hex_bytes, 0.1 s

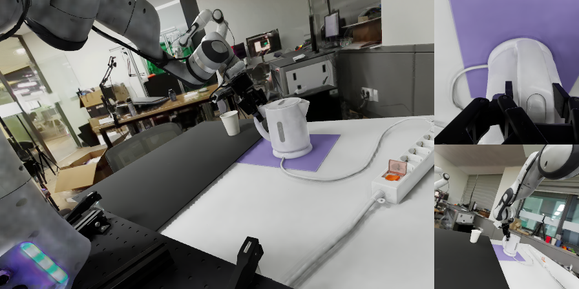R 108 240 801, 33 90 -27, 65 -1 76, 48. Camera 379, -10 35 93, 96 28 0

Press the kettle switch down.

800800800800800800744
